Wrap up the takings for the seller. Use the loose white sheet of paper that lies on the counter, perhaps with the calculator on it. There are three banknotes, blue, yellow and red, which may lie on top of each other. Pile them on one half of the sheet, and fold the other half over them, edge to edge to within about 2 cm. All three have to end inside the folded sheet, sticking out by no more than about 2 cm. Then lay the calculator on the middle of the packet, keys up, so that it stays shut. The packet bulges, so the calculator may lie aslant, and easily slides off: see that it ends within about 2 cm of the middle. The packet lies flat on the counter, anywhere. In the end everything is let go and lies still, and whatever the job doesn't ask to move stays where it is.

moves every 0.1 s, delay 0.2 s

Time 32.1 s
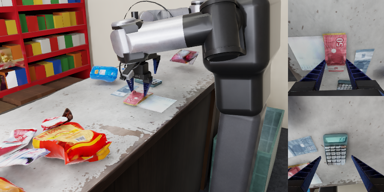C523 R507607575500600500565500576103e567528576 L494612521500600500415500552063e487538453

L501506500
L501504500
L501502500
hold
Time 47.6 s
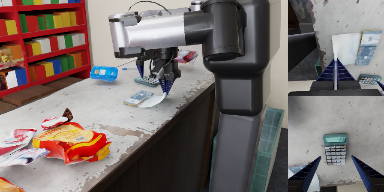C523 R507607575500600500565500576103e567528576 L521602505500600499415500553008e484532449

L473484516
L471489516e499485502
L470493517e500486503
L469500517
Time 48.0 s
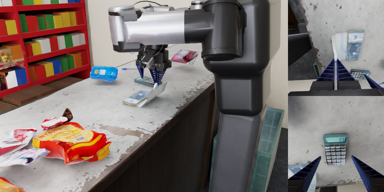C523 R507607575500600500565500576103e567528576 L511595512500600500415500553008e484527450

L471505517
L473512516
L474517514
L479521511
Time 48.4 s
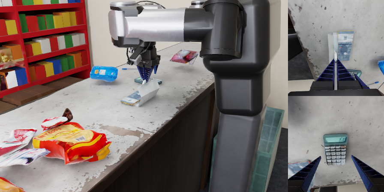C523 R507607575500600500565500576103e567528576 L499596519499600500415499553008e485525453

L485520508
L489517505
L493510502
L496509501
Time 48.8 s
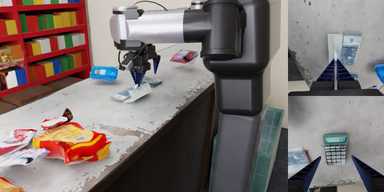C523 R507607575500600500565500576103e567528576 L492604523499600500415499553008e486528456

L497510503
L497511502
L497509501
L497507500
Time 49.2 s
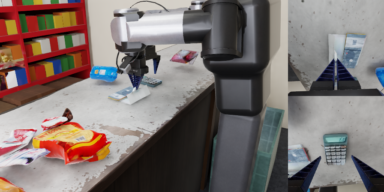C523 R507607575500600500565500576103e567528576 L491607524499600500415499552008e487530457

L498507500
L498507500
L498506500
L498506501
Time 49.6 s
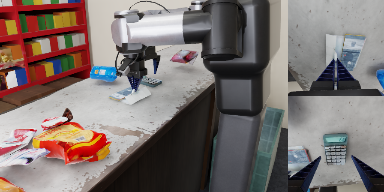C523 R507607575500600500565500576103e567528576 L490610524500600500415500552008e487531458

L499504501
L500503500
L500501499
hold
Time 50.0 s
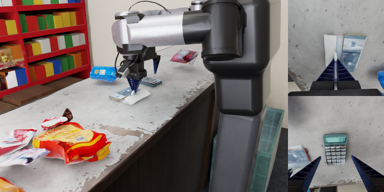C523 R507607575500600500565500576103e567528576 L489611525499600500415500552008e487532458

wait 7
L503492498
L506483496500501500494
L509479496501502500494
L511480495501503500494
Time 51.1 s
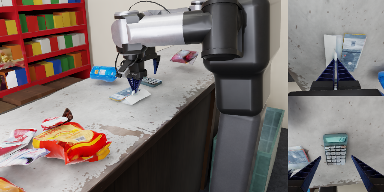C523 R507607575500600500565500576103e567528576 L490608523500600499415500553008e487531457

L514483492
L516485492501502500494
L518491490
L518495489500502500494
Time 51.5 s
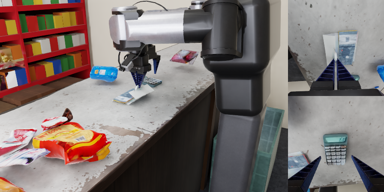C523 R507607575500600500565500576103e567528576 L496602520500600500416500555008e485528454

L518502489
L518507489
L517512489
L515514490
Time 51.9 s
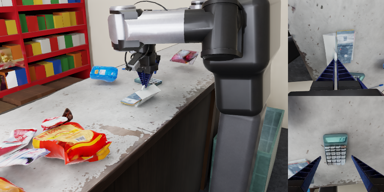C523 R507607575500600500565500576103e567528576 L503602515500600500417500556008e484528451

L514515491
L514516491
L514517491
L513517491
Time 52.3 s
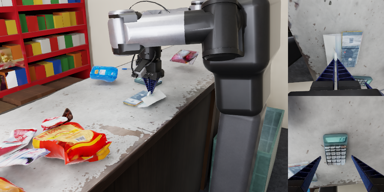C523 R507607575500600500565500576103e567528576 L509608511499600500417500556008e484531449

L512515492
L512514493
L508508497500501500522
L505503499500501499522
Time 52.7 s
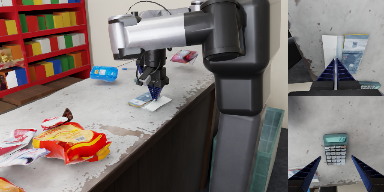C523 R507607575500600500565500576103e567528576 L513614508499600500417499556008e484534447

L503502499500501499515
L502501499
L502501499
L501501499
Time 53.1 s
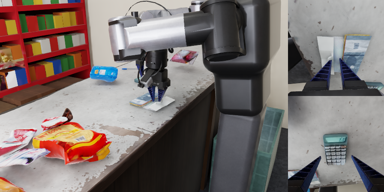C523 R507607575500600500565500576103e567528576 L514615508500600501418499557027e484535447

L501501499
L496493502499500500506
L491484506499500500506
L484486513501499501516e501498503
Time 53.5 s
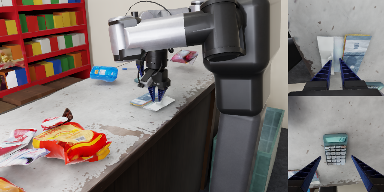C523 R507607575500600500565500576103e567528576 L514615507500600499418501557030e484535447

L482494514501499500514e501503503
L486499511500499499507
L491498507
L493498507501500501513
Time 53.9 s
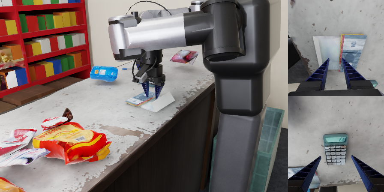C523 R507607575500600500565500576103e567528576 L507611512500600499418501557046e484534448

L493498507501500501513
L493498508501500500507
L494498507
L495497506
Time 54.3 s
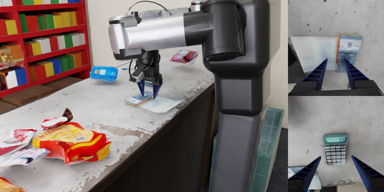C523 R507607575500600500565500576103e567528576 L504611513500600500418500557058e484534449

L495497506
L495498506
L496498506
L497498505
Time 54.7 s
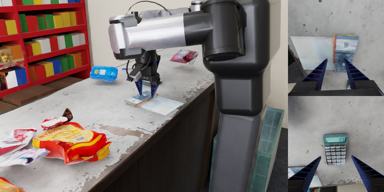C523 R507607575500600500565500576103e567528576 L502611515500600500418500557058e485534450

L499498504
L500498503
L500497503
L500497503
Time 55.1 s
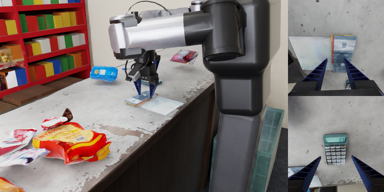C523 R507607575500600500565500576103e567528576 L502611515500600500418500557058e485534450

L500498503
hold
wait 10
L498500503500502500523
L496499506500503500523
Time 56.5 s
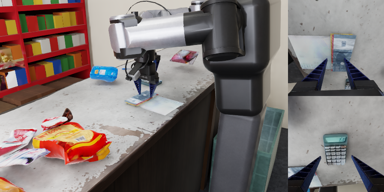C523 R507607575500600500565500576103e567528576 L502611516500600500418500557058e485534451

L495499507500503500535
L494499507499503500525
L497505504499502500513
L499511500
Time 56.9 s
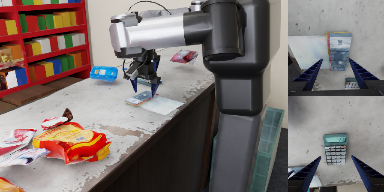C523 R507607575500600500565500576103e567528576 L500610519500600500421500561102e485534453

L500513498
L500510497
L500507498
L500506498
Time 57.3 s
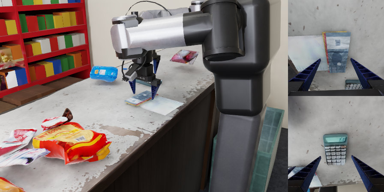C523 R507607575500600500565500576103e567528576 L499614520500600500421499562103e486535454

L502504497500500500492
L504503495500500500492
L505502494499500500486
L504502494499499500490
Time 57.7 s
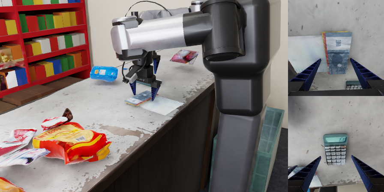C523 R507607575500600500565500576103e567528576 L500615519500600501421499562096e486536453

L504501494499500500486
L504501494499500500490
L502502495500500500494
L500502496
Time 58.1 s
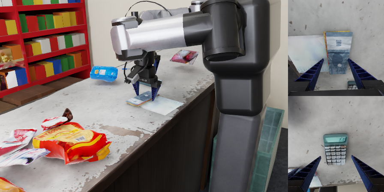C523 R507607575500600500565500576103e567528576 L502615518500600500421499562079e486536453

L499502497
L500501498
L500501498
L500501498
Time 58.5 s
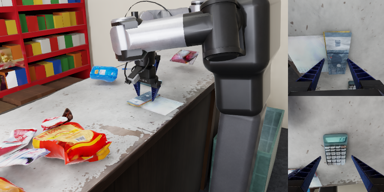C523 R507607575500600500565500576103e567528576 L502615517500600501421499562077e486536452

L500501498
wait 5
L501501498
L501496499
L499492501
L499486502
L498482504
L509487496501500500488
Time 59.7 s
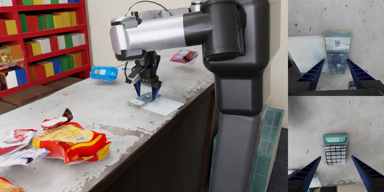C523 R507607575500600500565500576103e567528576 L502613516500600499421500562077e485535451

L520492488501500500488
L525495484500501500485
L525495484501501500490
L525496484501501500487
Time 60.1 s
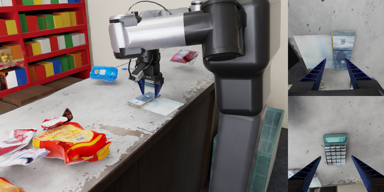C523 R507607575500600500565500576103e567528576 L509610512500600499421500561062e484534449

L525496484500501500491
L524496484500501500487
L523496484501501500490
L514497491501501500495
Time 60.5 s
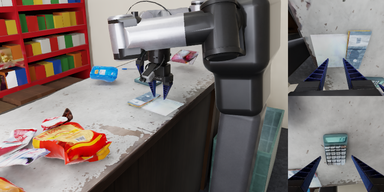C523 R507607575500600500565500576103e567528576 L519609504500600499421501561046e484534447

L513497492501501500490
L514497491501500501491
L515497490500501501495
L509498495
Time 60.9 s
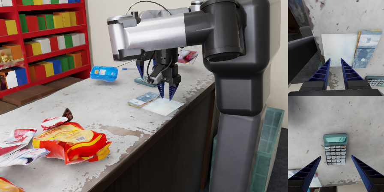C523 R507607575500600500565500576103e567528576 L525608499500600500421500561033e483534446

L507500498
L507501497
L508502496
L506502498
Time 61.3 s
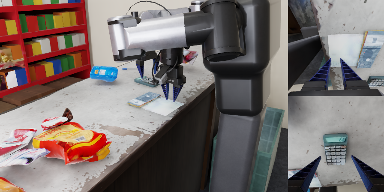C523 R507607575500600500565500576103e567528576 L528608496499600499421500561032e484535446

L505501499
L505500499
L505501499
L505501499e499496501
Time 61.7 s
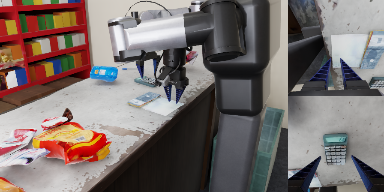C523 R507607575500600500565500576103e567528576 L530609495499600499421500561032e484536447

L504500499e499495501
L502499501
L500499502
L500498503
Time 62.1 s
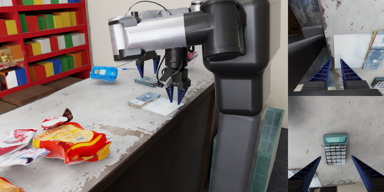C523 R507607575500600500565500576103e567528576 L532610494499600499421500561032e484535447

L500498503
L500498503
L500498502
L500499502
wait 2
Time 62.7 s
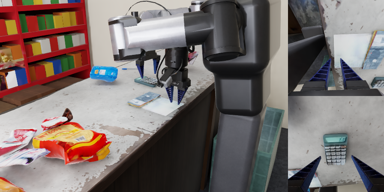C523 R507607575500600500565500576103e567528576 L532610494499600500421500561032e484535447

hold
L500504500
L500508500
L501511498
L501511498
L500509498
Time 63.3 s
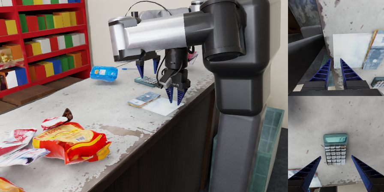C523 R507607575500600500565500576103e567528576 L532612495499600500421499561032e484536447

L500507498
L501504499500499499468
L501502498500500499468
L500501498500500500483
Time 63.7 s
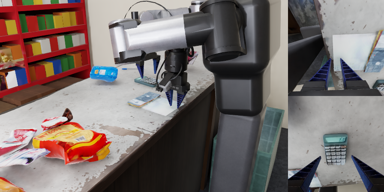C523 R507607575500600500565500576103e567528576 L532614495500600500421500561018e484538446

L500501499499500500494
L500501499499500500494
L500501499500500500494
L499496499
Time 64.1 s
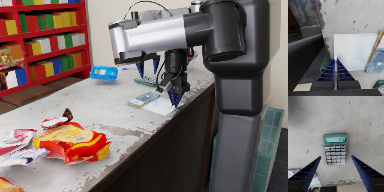C523 R507607575500600500565500576103e567528576 L532615494500600500421500561008e484538446

L499491499
L497483503
L495479504
L496486504
